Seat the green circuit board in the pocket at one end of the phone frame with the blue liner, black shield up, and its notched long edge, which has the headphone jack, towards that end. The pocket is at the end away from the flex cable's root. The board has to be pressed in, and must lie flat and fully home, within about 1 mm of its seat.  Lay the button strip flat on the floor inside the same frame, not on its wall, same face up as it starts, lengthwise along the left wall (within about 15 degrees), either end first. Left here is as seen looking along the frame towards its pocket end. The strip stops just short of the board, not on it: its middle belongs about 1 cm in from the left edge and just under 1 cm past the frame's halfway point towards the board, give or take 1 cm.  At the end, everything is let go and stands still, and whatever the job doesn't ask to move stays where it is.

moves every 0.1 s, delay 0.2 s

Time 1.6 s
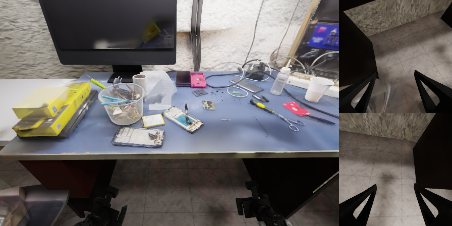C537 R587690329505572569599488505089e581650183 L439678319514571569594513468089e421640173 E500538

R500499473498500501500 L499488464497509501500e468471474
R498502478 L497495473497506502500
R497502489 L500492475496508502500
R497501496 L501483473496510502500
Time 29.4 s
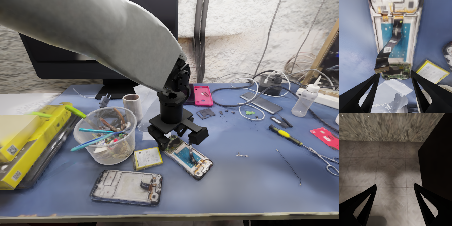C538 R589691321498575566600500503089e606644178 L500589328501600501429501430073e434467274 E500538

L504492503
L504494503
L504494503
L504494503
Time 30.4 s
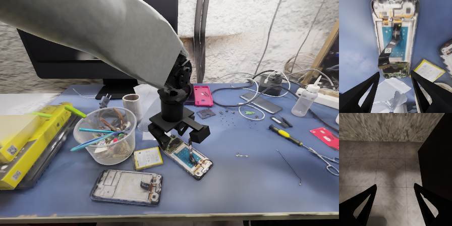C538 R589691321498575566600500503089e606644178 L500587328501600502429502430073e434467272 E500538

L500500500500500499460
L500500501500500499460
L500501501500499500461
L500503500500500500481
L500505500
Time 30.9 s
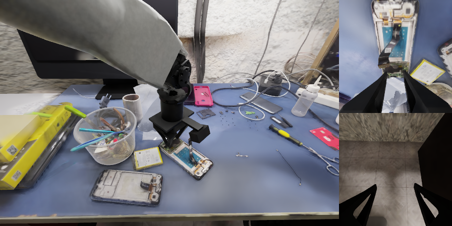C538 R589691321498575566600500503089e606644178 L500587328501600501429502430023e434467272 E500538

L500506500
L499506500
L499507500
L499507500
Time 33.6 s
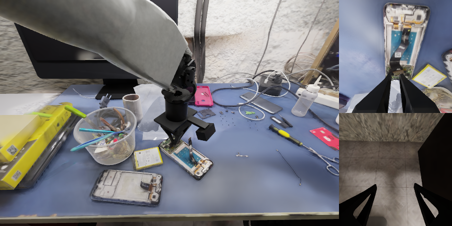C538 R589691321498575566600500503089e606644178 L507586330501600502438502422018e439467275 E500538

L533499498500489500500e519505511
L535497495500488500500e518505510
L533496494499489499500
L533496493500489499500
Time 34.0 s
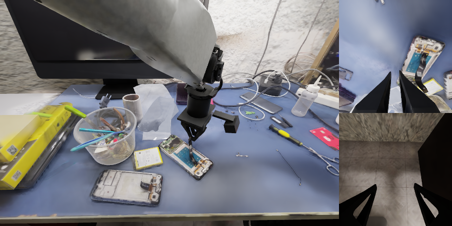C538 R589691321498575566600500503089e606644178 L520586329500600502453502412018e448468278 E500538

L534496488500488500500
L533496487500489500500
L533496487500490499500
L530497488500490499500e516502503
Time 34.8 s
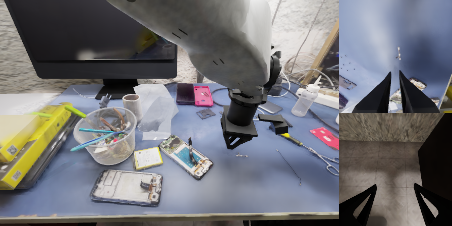C538 R589691321498575566600500503089e606644178 L542586322500600502482502402018e462470281 E500538

L513501496500497499500e518495492
L511500496500498499500
L510497497500498499500
L509497498500497499500
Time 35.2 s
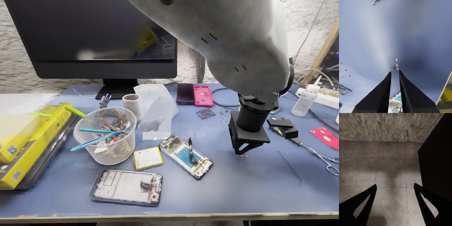C538 R589691321498575566600500503089e606644178 L547588319499600501487501401018e468470281 E500538

L509498499e511496493
L510498496500498499500e512495492
L508497498
L505494500
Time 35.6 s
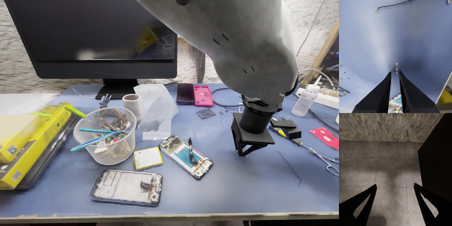C538 R589691321498575566600500503089e606644178 L549589318499600501490501400018e471470281 E500538

L504494501
L503494501
L503494501
L503494500
L502495500
L502497500
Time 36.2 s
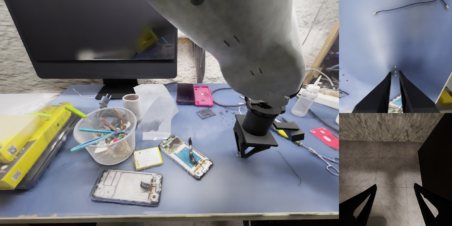C538 R589691321498575566600500503089e606644178 L550589318499600501491501400018e473469280 E500538

L501498500
hold
hold
L502503499
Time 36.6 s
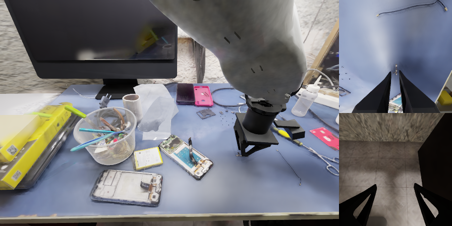C538 R589691321498575566600500503089e606644178 L550588319499600502491502400018e472469279 E500538

L503506498
L504507497500501500500
L504507496
L503509496
L502510497
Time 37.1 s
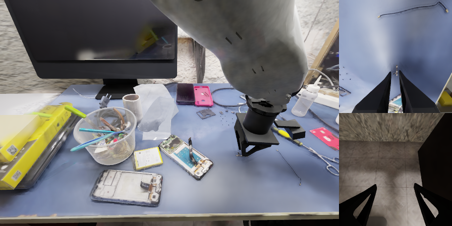C538 R589691321498575566600500503089e606644178 L551589319500600502491502400018e473469280 E500538

L501507498
L500504498
L500502499
L500502499
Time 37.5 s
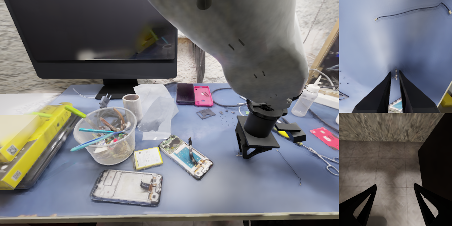C538 R589691321498575566600500503089e606644178 L551591318500600502491502400018e474470281 E500538

L500502499
L500502499
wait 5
L500501500500500500494
L500501500500500500494
L500501500500501500490
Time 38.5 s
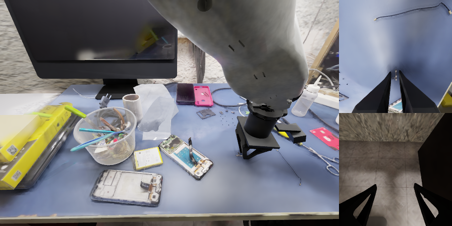C538 R589691321498575566600500503089e606644178 L552591318500600502491502400015e474470281 E500538

L500501500500501500492
L500501500500500500495
hold
hold
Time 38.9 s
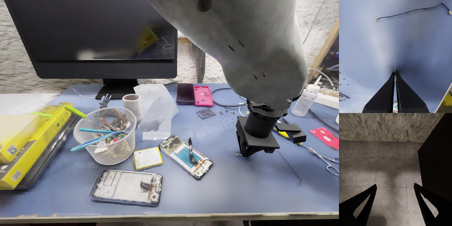C538 R589691321498575566600500503089e606644178 L552591318500600502490503401003e473470280 E500538

hold
L492486496500503500504
L483471492500506500500
L471475488500509500500
L469482492502512498500
L467492490501513499500
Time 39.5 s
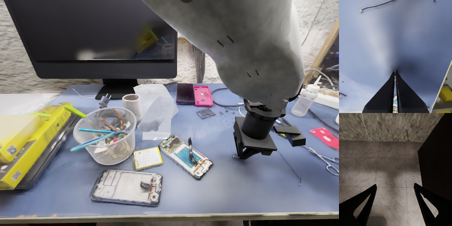C538 R589691321498575566600500503089e606644178 L544585314500600502479502402003e467467277 E500538

L464498486500512500500
L464497487501512500500
L465494486501512499500e461495489
L465493490501512499500e459497489
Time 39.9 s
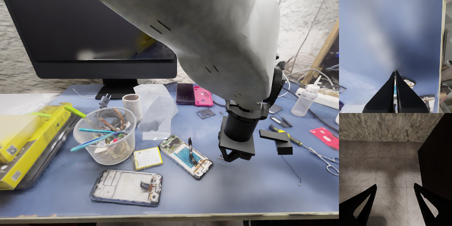C538 R589691321498575566600500503089e606644178 L531586309500600502461502408003e454463272 E500538

L464495491500513499500
L467496493500511499500
L471494502501512499500
L474494510501512499500
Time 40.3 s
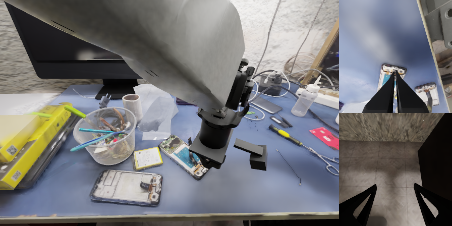C538 R589691321498575566600500503089e606644178 L518586305500600501447501415003e443462269 E500538

L476495513501510499500
L484495510501506499500
L490498509501505499500e486505501
L492500510501504500500e489506504
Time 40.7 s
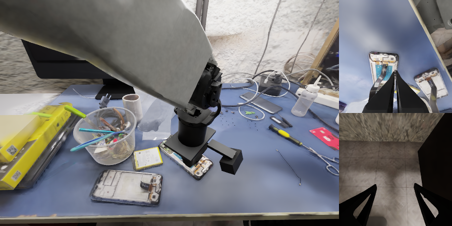C538 R589691321498575566600500503089e606644178 L509585308501600501435502424003e435463267 E500538

L493502510500503500500
L494502509500503499500
L494501508
L495500508501502500500
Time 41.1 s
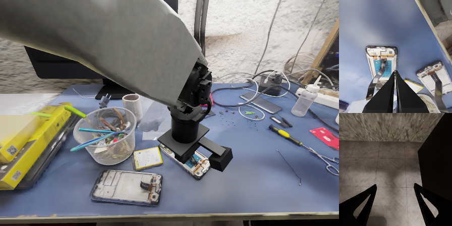C538 R589691321498575566600500503089e606644178 L506586311501600501430502428003e432464268 E500538

L495500508500502500500
L496500508500502500500
L496500506
L498499504
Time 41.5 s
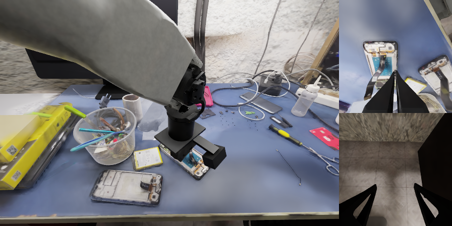C538 R589691321498575566600500503089e606644178 L505587313501600501428502431003e431465269 E500538

L499498503
L499498503
L499498503
L499498502
L499498501
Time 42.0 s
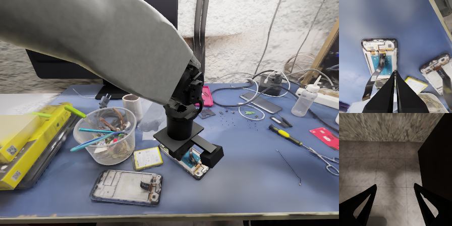C538 R589691321498575566600500503089e606644178 L504587314501600501428502431003e431466269 E500538

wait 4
L501502501
L501504501
L502505502
L502507502
L501505501
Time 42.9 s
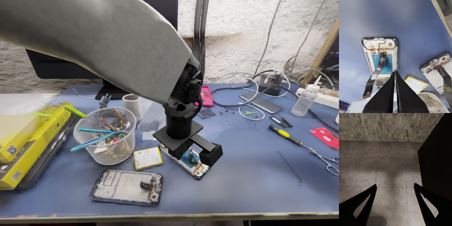C538 R589691321498575566600500503089e606644178 L504588314501600501428502431003e431466270 E500538

L500503500
hold
hold
L500500500500501500514
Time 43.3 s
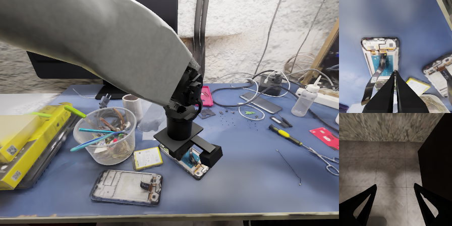C538 R589691321498575566600500503089e606644178 L504589314501600501428502431003e431467271 E500538

L500500500500501500507
hold
hold
L501493500
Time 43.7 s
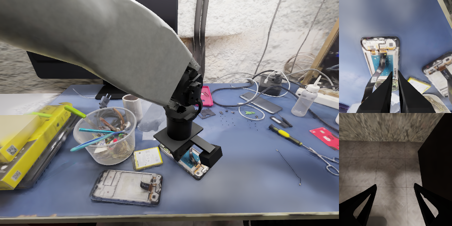C538 R589691321498575566600500503089e606644178 L504589315501600501428502431010e431466271 E500538

L500487500
L498473498
L496460497
L496450497
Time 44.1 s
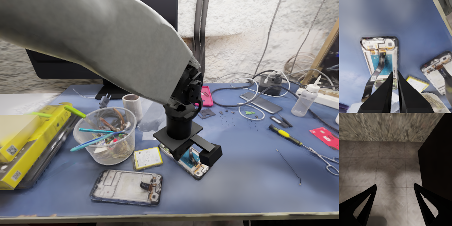C538 R589691321498575566600500503089e606644178 L503586314500600500428500431010e430465268 E500538

L496447496
L498467498e482497481
L500486501e489502494
hold
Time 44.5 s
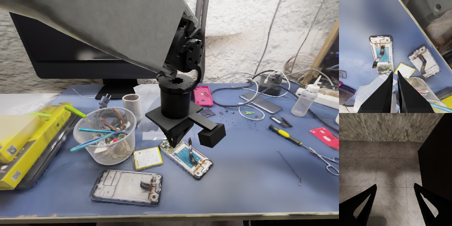C538 R588691321498575566600500503089e606644178 L501568312500600501427501431010e425462259 E500538

L499503499
L500501499
hold
hold
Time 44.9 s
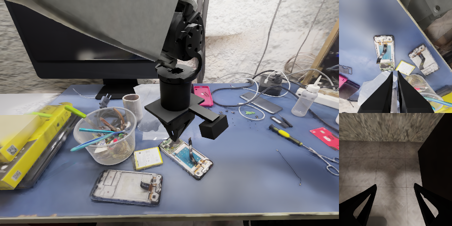C538 R588691321498575566600500503089e606644178 L502567313502600502428502431010e423462257 E500538

hold
hold
hold
hold
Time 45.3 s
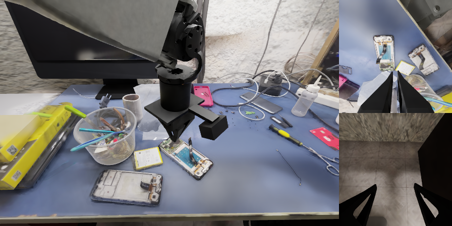C538 R588691321498575566600500503089e606644178 L502567313502600502428502431010e423462257 E500538

hold
hold
hold
hold
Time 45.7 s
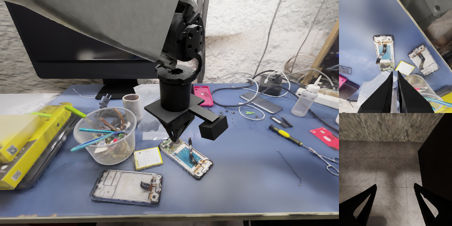C538 R588691321498575566600500503089e606644178 L502568313502600502427502431010e423462257 E500538

hold
hold
hold
hold
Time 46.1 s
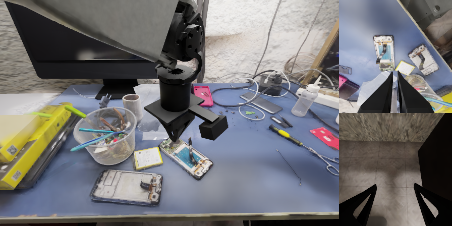C538 R588691321498575566600500503089e606644178 L502568313502600502427502431010e423462257 E500538

done
